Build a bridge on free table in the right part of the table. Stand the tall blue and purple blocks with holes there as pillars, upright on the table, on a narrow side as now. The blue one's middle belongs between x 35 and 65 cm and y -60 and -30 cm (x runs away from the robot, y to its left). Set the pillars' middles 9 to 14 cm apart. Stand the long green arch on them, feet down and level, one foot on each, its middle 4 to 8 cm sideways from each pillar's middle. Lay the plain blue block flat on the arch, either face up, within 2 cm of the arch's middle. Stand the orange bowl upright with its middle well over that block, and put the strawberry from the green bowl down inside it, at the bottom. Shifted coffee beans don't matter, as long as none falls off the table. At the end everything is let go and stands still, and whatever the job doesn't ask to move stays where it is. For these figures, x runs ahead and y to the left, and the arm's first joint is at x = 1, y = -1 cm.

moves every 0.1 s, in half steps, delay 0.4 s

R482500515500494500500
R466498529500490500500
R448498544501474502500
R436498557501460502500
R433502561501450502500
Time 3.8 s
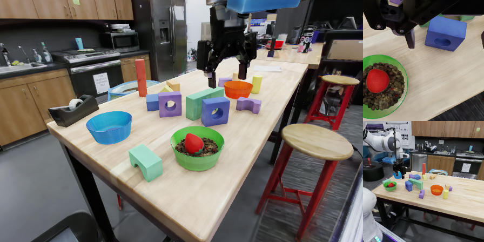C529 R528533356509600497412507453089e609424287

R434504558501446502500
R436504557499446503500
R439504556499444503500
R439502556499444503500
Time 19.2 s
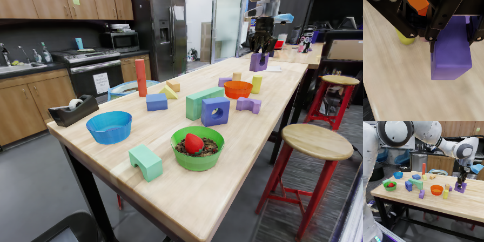C529 R591539466503600499546498411036e598445350

R491534510503500508490
R490534508503500508490
R491534505501500508490
R491532503501502508490
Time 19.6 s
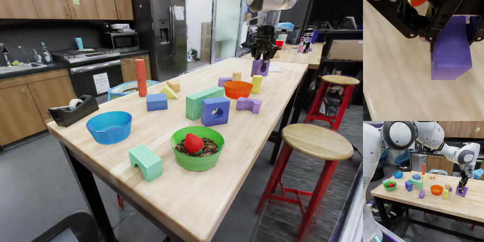C529 R594546468503600499546497411036e598448353

R491530503501502508490
R491530503503502508490
R491526503503500508490
R491520503502500506490
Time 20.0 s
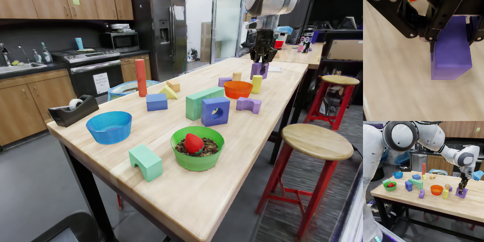C529 R594549468503600499546498411036e598449354

R490514502500500506490
R490510502500502506490
R490510502501502508490
R490510502501502508490
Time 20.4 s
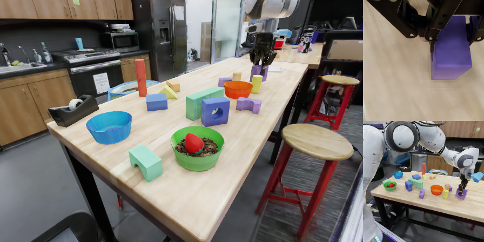C529 R594552468503600499546498411036e598450355

R492510503502500506490
R494508502
R496504501
R496500499
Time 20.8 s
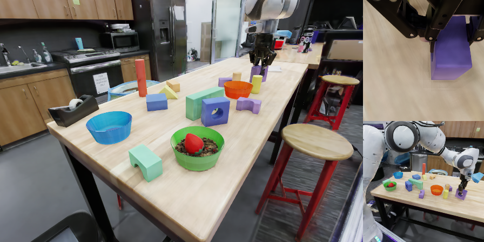C529 R594553468502600499546498411036e598450355

hold
hold
hold
hold
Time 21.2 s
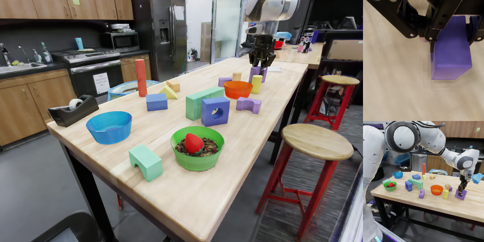C529 R593554469500600500546499411036e598450355

R500506500
R501516502
R501516502500500500535
R501512504500500500535
R499508504500500500535
R499504504500500500526
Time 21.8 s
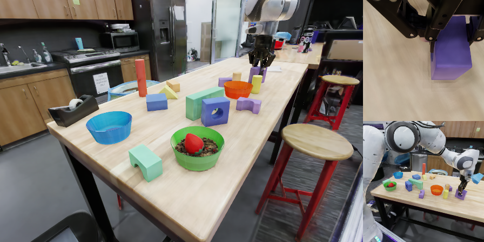C529 R593554469500600500546500411036e598450355

R499504503500500500517
R499504503500500500508
R499504504
R501504502
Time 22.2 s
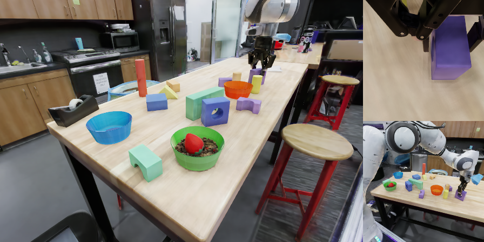C529 R593555469500600500546500411058e598450355

R501502502
hold
hold
hold
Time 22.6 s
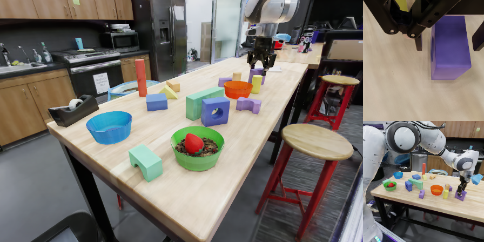C529 R593556469500600500546500411070e598451356

hold
R499476503
R499452503
R491420486498500501506
R480394463496502499506
R469396437496502499513
R457408418497504499509
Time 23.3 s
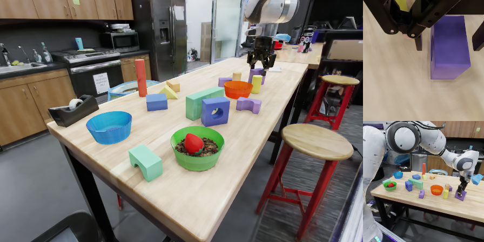C529 R593555470500600501546501411070e598450355

R454428402497506497507
R465456409494506496500
R467468403494506494500
R468474399495508493500
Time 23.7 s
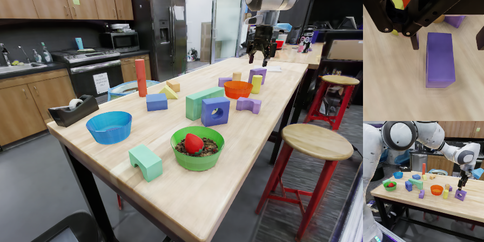C529 R590543469498600502547502412082e598447352

R465476391495508493500
R474478405497508492500
R474478405499508492500
R474480403499508492500
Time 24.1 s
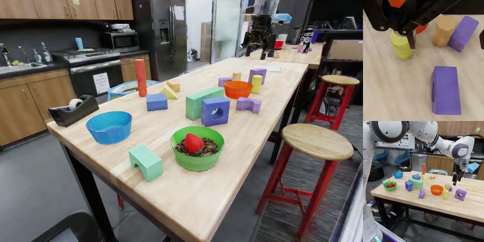C529 R582536460497600501546502411086e597440344

R467484397501508491500
R475488413501508491500
R474490410504508492500
R473490408504508492500
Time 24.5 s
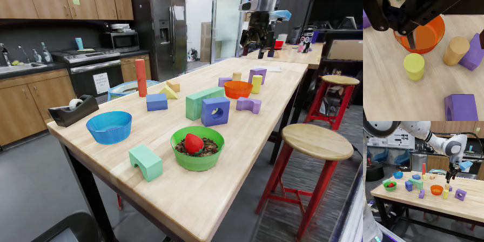C529 R575533450496600499544501410086e597435336

R470492400504508492500
R480492414503506490500
R477494413503506490500
R474496410504508492500
